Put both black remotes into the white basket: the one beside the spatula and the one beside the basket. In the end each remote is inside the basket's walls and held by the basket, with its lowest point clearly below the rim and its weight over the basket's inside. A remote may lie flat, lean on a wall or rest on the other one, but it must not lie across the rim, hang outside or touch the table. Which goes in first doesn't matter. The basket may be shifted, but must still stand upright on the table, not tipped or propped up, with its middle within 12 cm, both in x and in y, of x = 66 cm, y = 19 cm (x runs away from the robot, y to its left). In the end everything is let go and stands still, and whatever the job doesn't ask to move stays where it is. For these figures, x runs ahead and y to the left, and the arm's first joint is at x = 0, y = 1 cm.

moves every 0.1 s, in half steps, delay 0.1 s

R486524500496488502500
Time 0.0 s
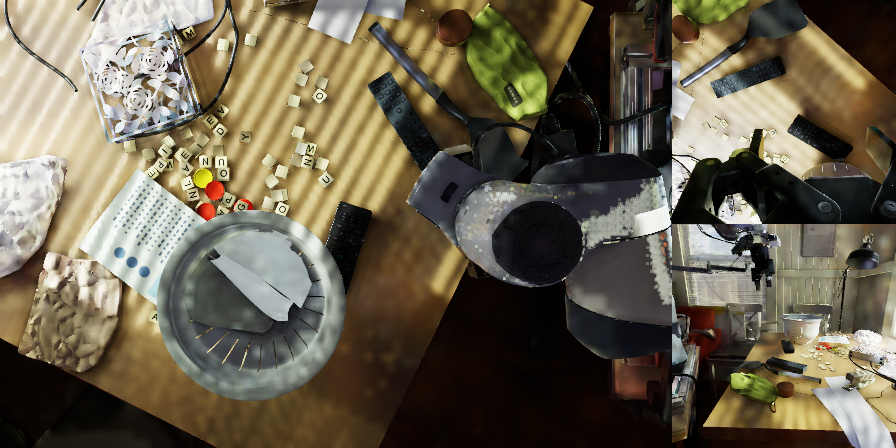C587 R538753268496599515522516404088e654652272

R473548502493478503500
R458572502488466504500
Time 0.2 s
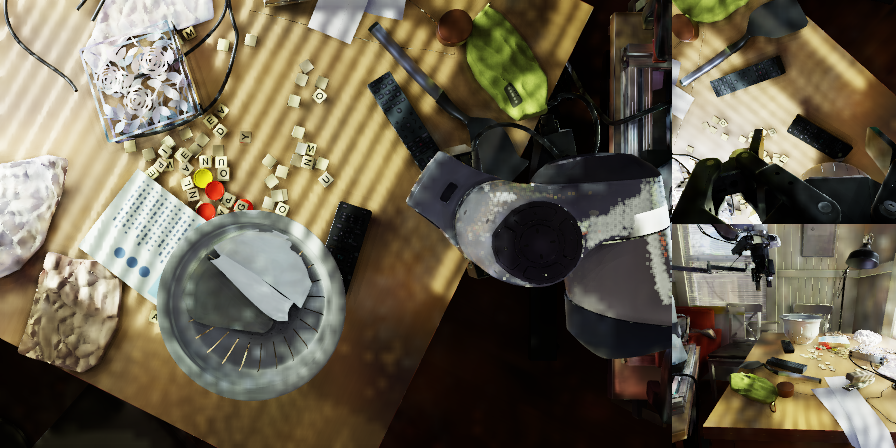C587 R537754268495599515524516404088e653651272

R451588502485460505500
R460574500486466503500
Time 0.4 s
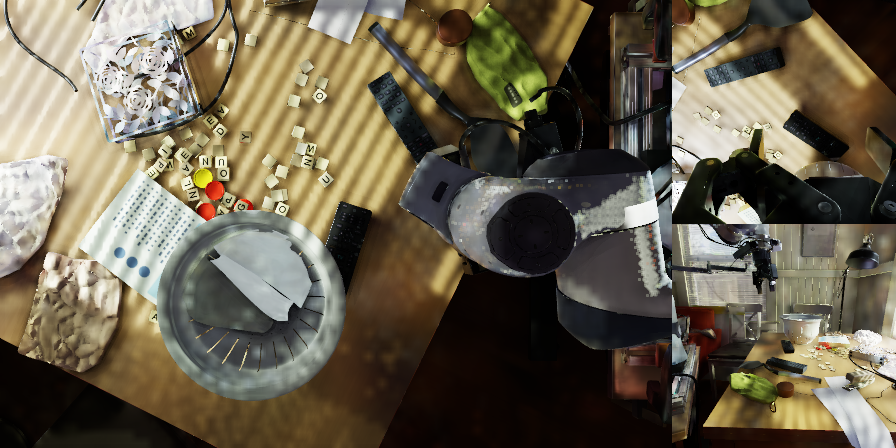C587 R534759269493599512531514406088e650651272

R457574497485464505500
R454574494485462505500
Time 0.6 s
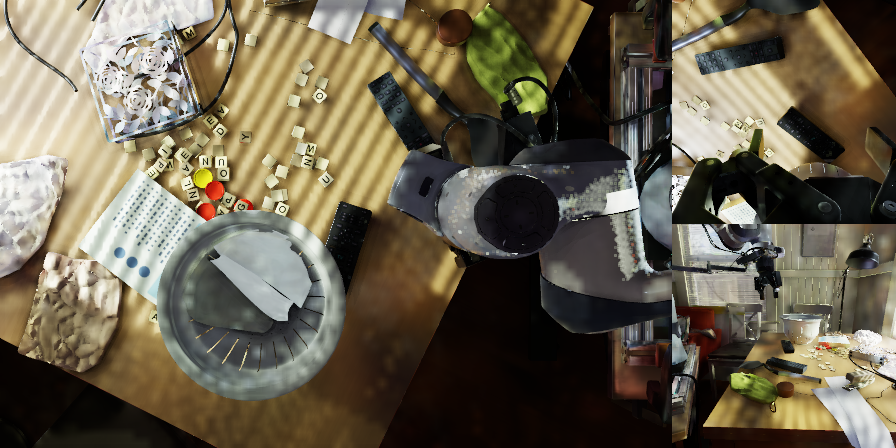C587 R531765269492599509539511408088e645650274

R459562493487466506500
R458568495487466506495
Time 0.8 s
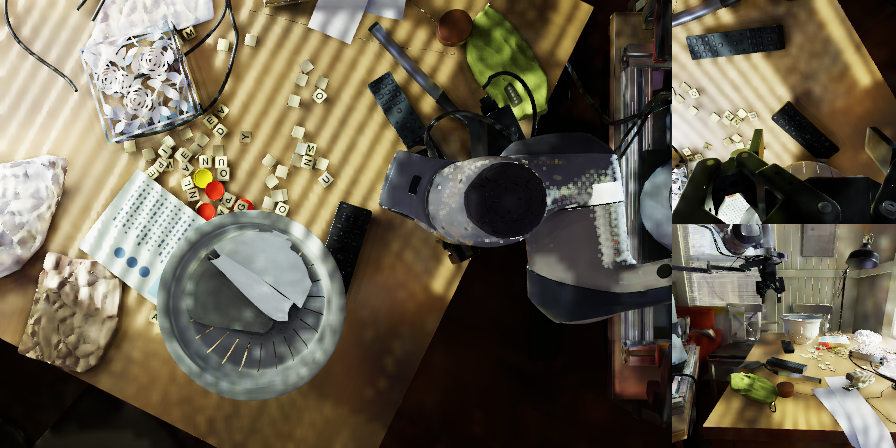C587 R528770269490599505546509412088e640649274

R453574496487462506495
R460564496489466507500
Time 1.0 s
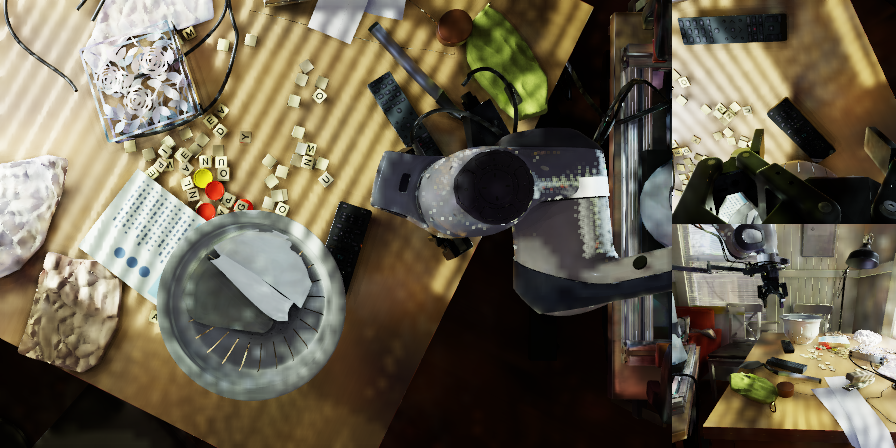C587 R526775269489599501553507416085e634649275

R456570498489466507500
R449574498487462506500
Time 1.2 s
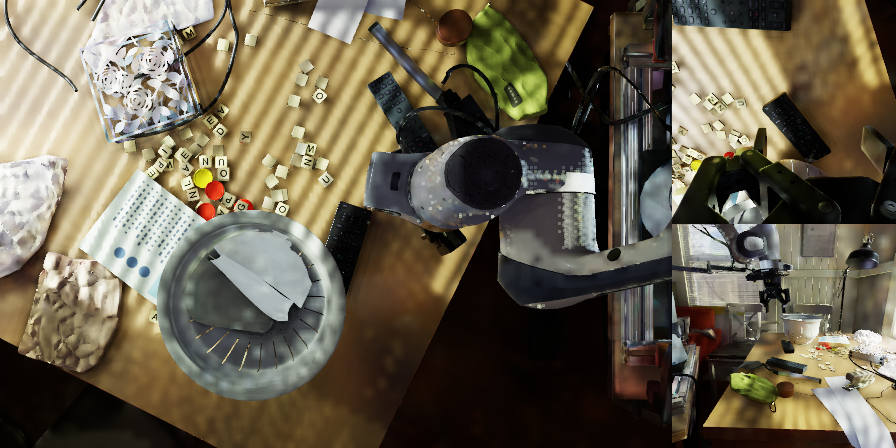C587 R524780269488599496560505420083e629649276

R453562499490468505500
R445568501490466505500
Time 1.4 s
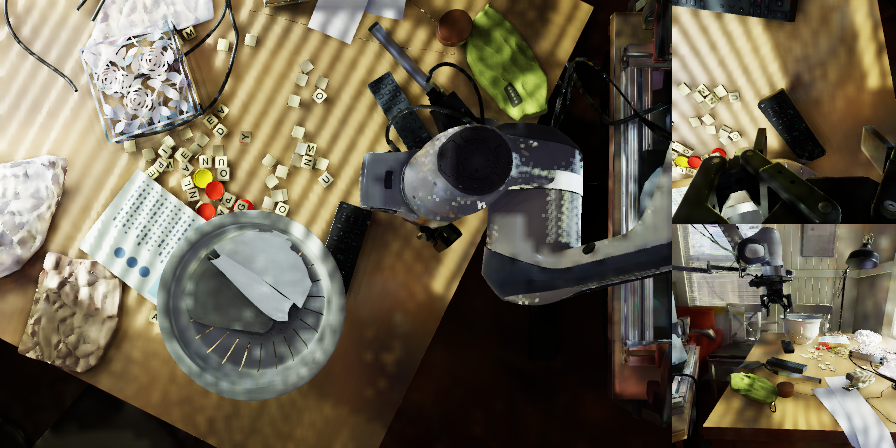C587 R522785268487599492567502425083e623650276

R439574499490462508500
R443564500490466508500
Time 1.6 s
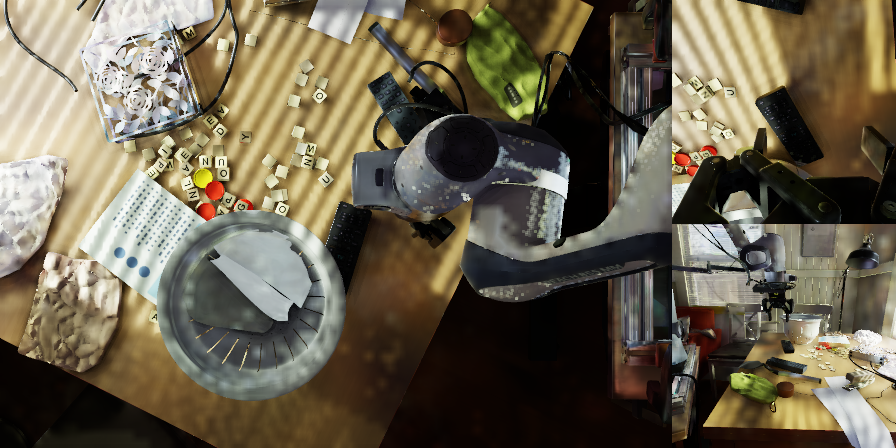C587 R519790268487598487572500431083e617651275

R442572499492464509493
R441578496492462509493
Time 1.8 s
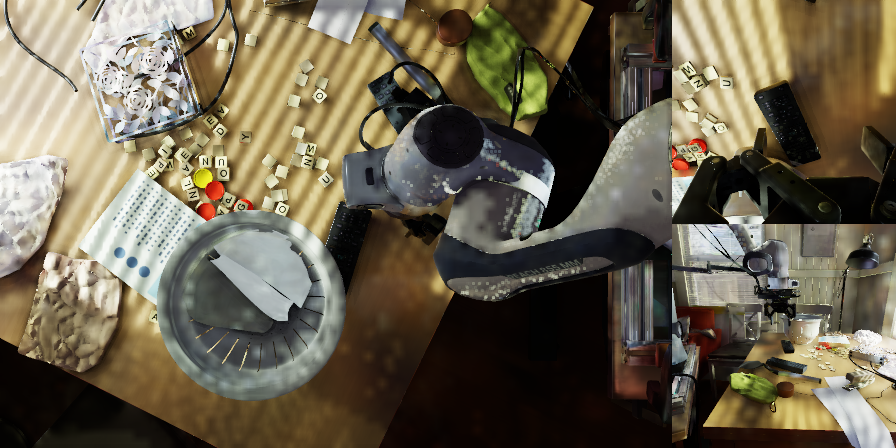C587 R517795268487598483578499437082e610652274

R448566493493468507495
R449566491493468507500
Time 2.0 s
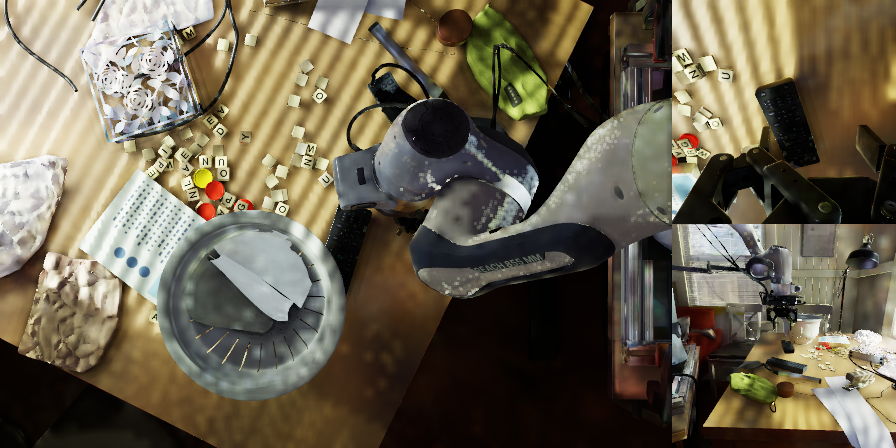C587 R514800267488597479583498444076e604655273

R453562492493470507500
R456556491492470509500
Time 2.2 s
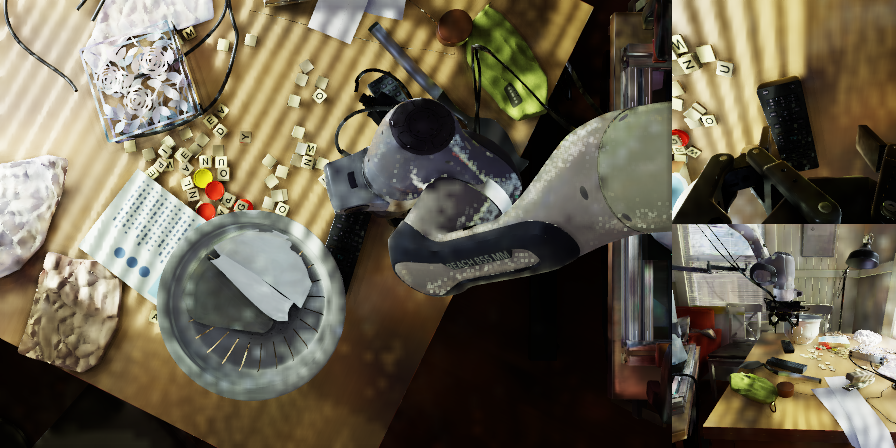C587 R512804266488597477587498450076e598657272

R462546493493476507500
R467538493494480506500
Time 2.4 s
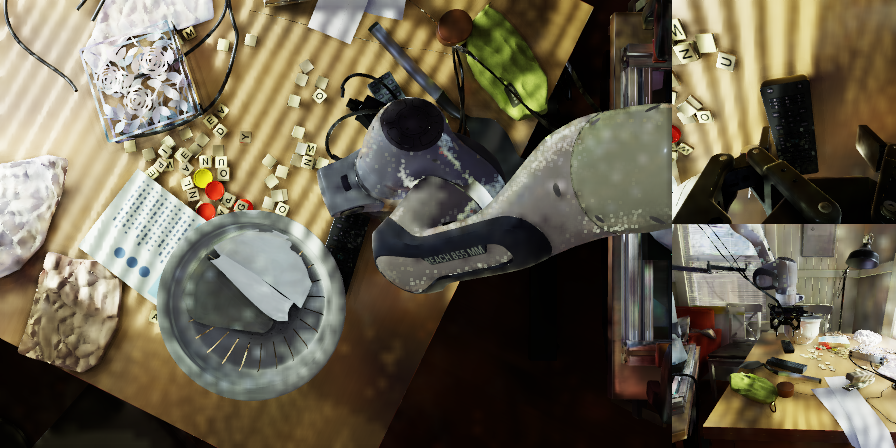C587 R510808265489596474590499456076e593660272

R470530491494482506500
R473524490492484505500
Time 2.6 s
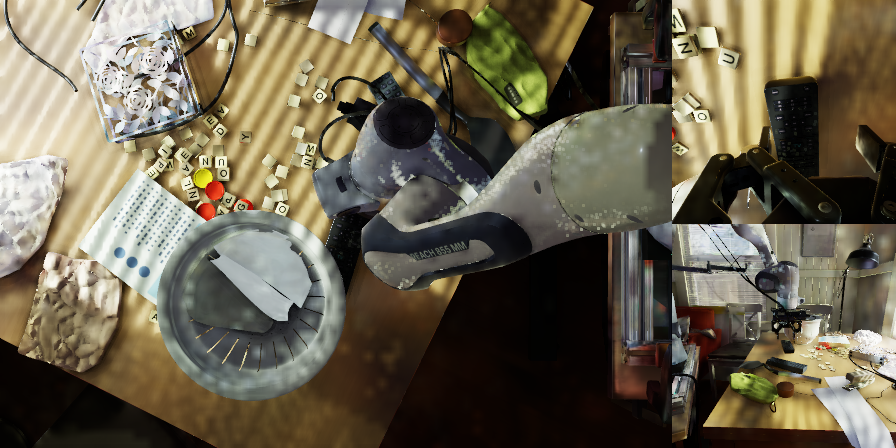C587 R509811265489596473592499461076e590662272

R478520491492486505500
R479518492493488503500
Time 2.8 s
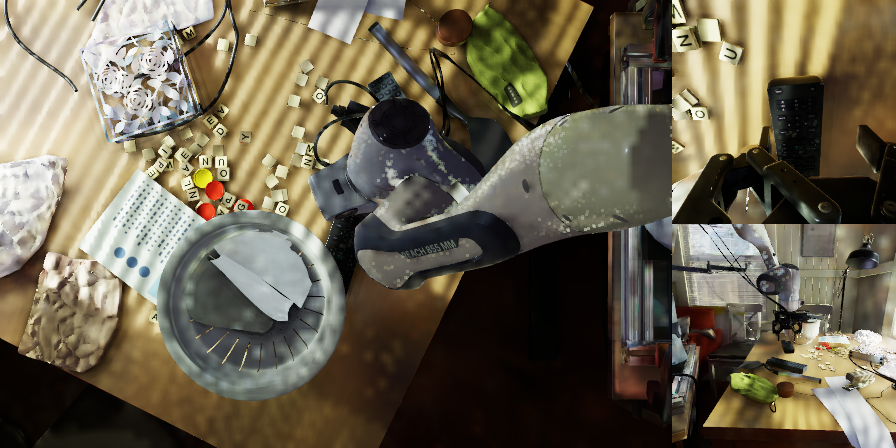C587 R508813264490595471593499464076e588663272

R481516493493488503500
R482516491493488503500
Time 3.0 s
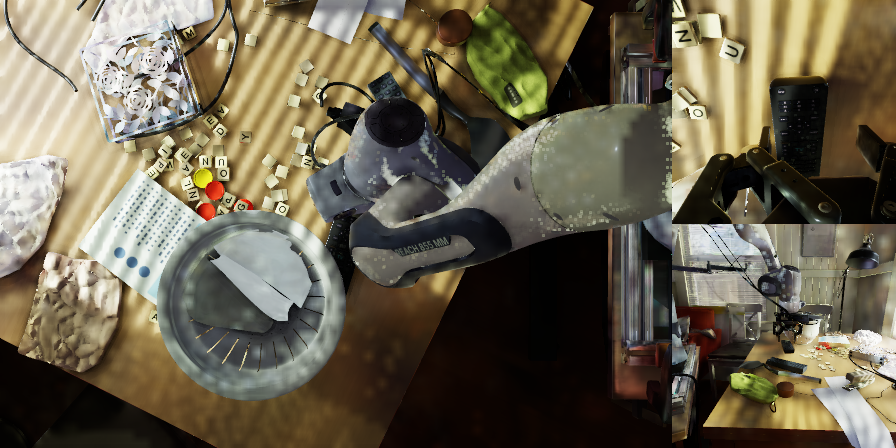C587 R508815264490595470594499466076e586664273

R482512491493490503500
R484508495495494504500
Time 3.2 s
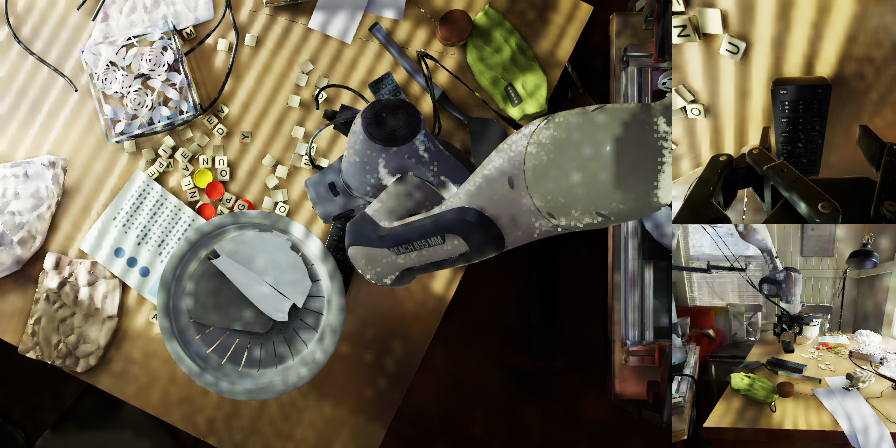C587 R507816263491595470595499469076e585665273

R486504496496496502500
R488500497
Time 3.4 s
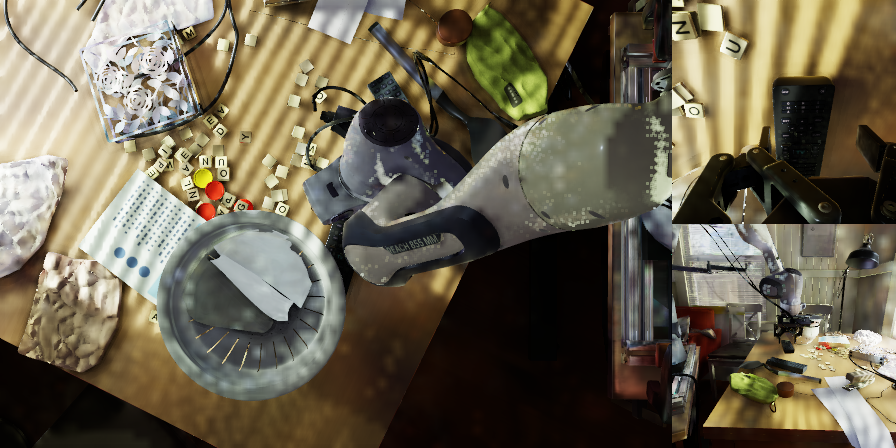C587 R507817263491595469595499470076e584666273

R488498497
R489498498
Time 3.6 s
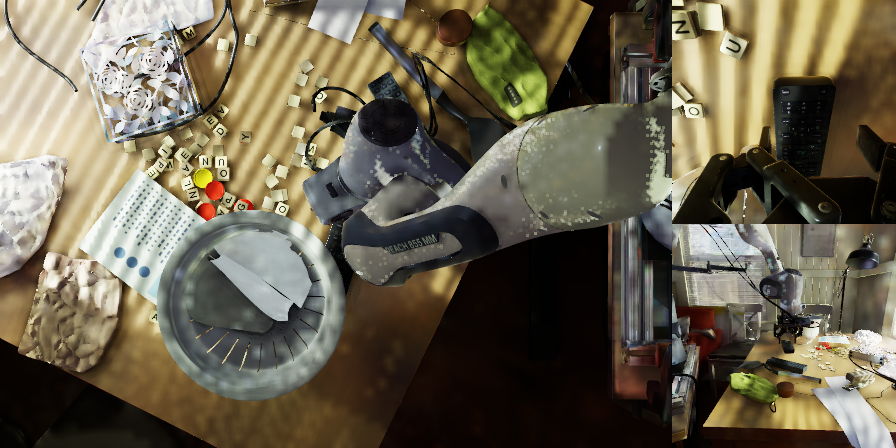C587 R507817263491595469595499470076e584666273

R491498499
R494500501
